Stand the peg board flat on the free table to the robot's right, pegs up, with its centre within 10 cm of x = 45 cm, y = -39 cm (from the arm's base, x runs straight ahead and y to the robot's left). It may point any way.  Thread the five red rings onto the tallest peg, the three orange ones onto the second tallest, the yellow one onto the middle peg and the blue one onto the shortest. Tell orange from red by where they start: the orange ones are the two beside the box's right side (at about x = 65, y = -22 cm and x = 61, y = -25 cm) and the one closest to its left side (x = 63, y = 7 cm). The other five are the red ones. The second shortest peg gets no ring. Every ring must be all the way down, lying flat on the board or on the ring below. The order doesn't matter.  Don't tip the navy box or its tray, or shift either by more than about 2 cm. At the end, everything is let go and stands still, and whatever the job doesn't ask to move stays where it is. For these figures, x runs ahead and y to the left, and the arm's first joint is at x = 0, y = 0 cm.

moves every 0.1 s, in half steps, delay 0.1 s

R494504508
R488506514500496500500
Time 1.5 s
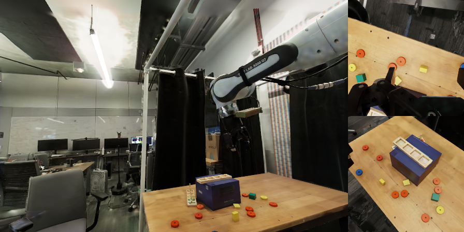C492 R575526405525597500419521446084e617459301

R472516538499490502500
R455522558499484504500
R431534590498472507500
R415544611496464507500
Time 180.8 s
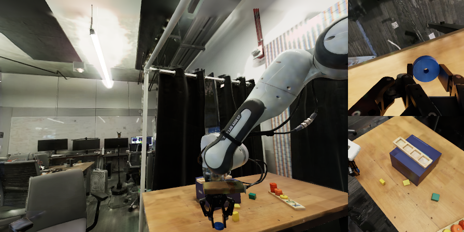C492 R542589399502600499400502506037e603458324

R677456545503496503490
R681472554
R679482559503496503490
R677486559502494501490
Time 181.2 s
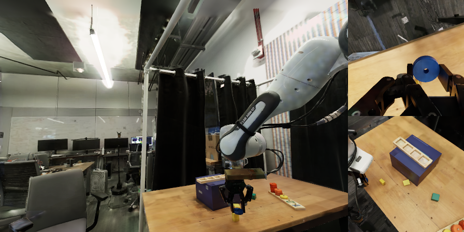C492 R566582407501600500400501507037e610458315

R673488561502494501490
R672486563502494501490
R670484566502494501490
R668484572502492499490
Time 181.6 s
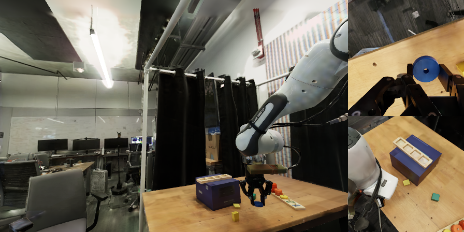C492 R593581417500600500400500507037e613458315

R667488577502492499490
R667492581499492498490
R668494585499494498490
R668496585499494498490
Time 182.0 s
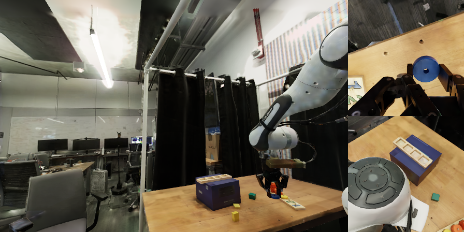C492 R618578426500600502400499507037e615458320

R658498582498494499490
R647500577498492499490
R620512570498494499490
R597524565498494501490
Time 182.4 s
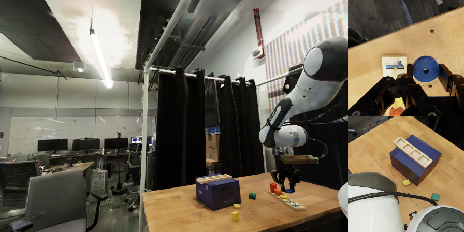C492 R642577436501600501400501507037e617459331

R561536550498494501490
R537544539499494502490
R517540530
R510532526502494501490
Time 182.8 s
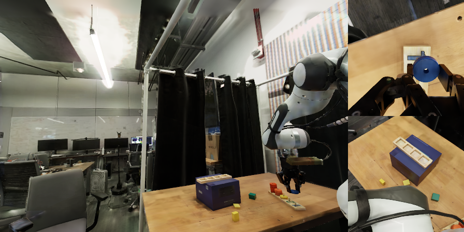C492 R651582442501600499400501506037e619461341

R509518524506496500490
R508508520506496500490
R507500517506496500490
R505498515506496500490
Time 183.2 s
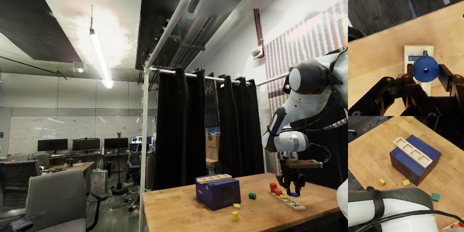C492 R652585443501600498400501506037e619462345

R505498515506496500490
R504500513506496500490
R505500511504496501490
R504502507
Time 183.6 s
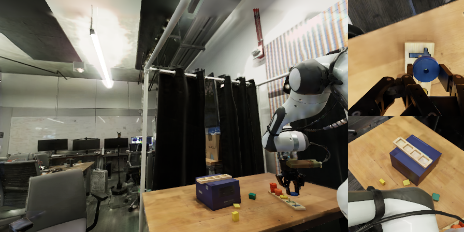C492 R652585444501600500400501505037e619462345

R501502504
hold
hold
hold
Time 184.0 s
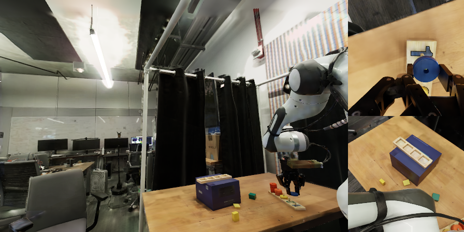C492 R653585445500600501400500504037e619463345

hold
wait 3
R501506496
R500514494
R500524492
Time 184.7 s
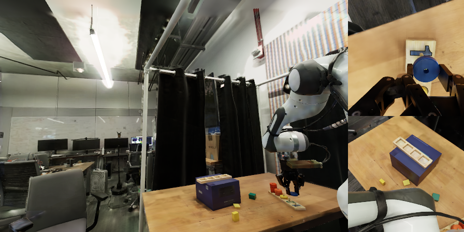C492 R653585445500600501400500504037e619463346

R498532488
R498534486
R495534483
R495528485
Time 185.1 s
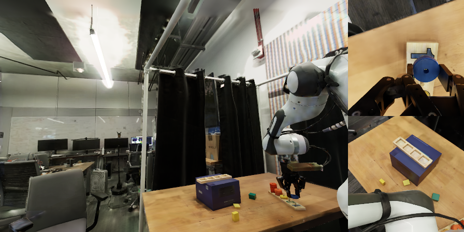C492 R653589444501600500400501504037e619463348

R496522487
R497514489
R497508490
R497506490
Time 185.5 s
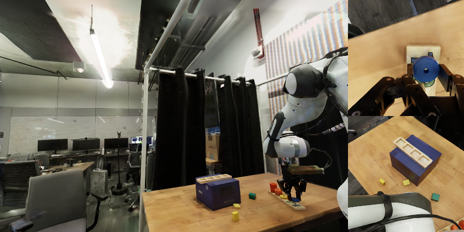C492 R653592444501600500400501504037e619464349

R497504490
R497504490
R497506490
R497506490
R498504492
R499500496
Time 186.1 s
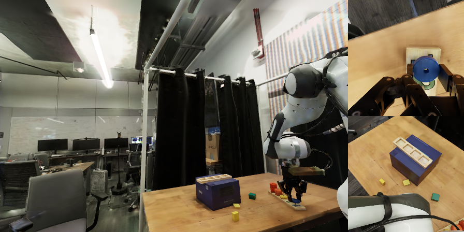C492 R653593443501600500400501504037e619464349

hold
R500498500
hold
R500500500
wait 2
R500502500
hold
R500504500
hold
R501504502
R501504502
R501504502
R501508502
R501512502
R501516502
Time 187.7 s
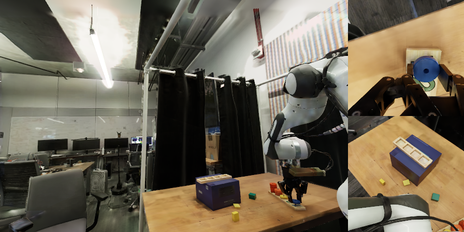C492 R653594443500600501400500504037e619464349

R501518504
R499516504
R499514504
R501514504
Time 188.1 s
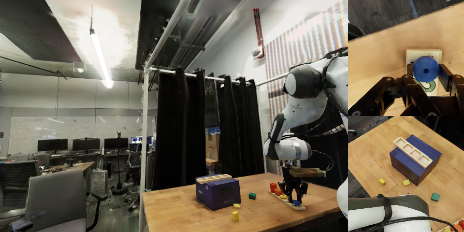C492 R653594443500600501400500504037e619464349

R501514502
R501514502
R501514502
R501514502
R501514502
R501514502
R501514502
R501514502
R501514502
R501514502
R501502502
R500490500
R498466501
R496444499
R494436500
R493430496
R494440494
R495452491
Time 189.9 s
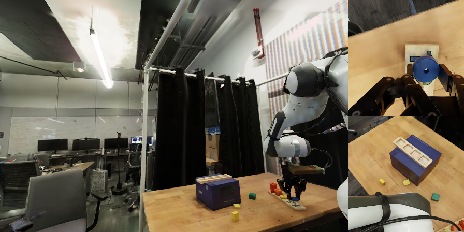C492 R652590444500600502400500504037e619463347

R497464490
R497470490
R497472490
R498474492
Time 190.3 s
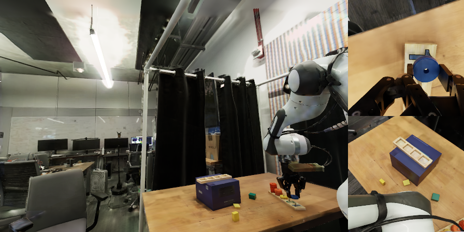C492 R652588444500600502400500503037e619463346

R496480495
R497488497
hold
R498504501
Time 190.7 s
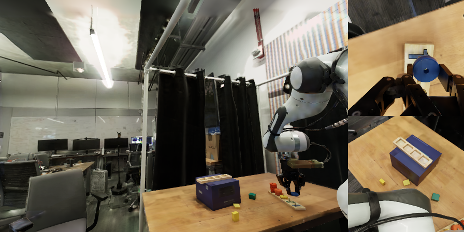C492 R652584443500600501400500504037e619462343

R500508500
R502508499
R502508499
R502508499
R502508499
R502506499
